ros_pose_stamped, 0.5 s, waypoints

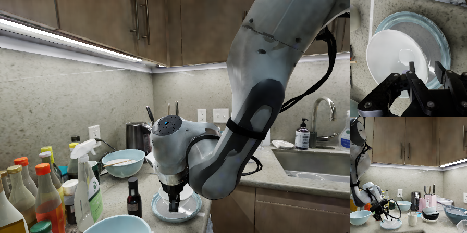R 602 164 204, 35 -29 -89, -69 57 -45, 39. Camera 172 470 585, 79 -59 -16, -60 -80 -4
pose: {position: {x: 0.6018, y: 0.1641, z: 0.2036}, orientation: {x: -0.414, y: 0.880, z: -0.211, w: 0.097}}
gripper: {position: 0.0389}

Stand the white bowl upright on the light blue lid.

pose: {position: {x: 0.5629, y: 0.1769, z: 0.2675}, orientation: {x: -0.414, y: 0.880, z: -0.209, w: 0.100}}
gripper: {position: 0.0439}
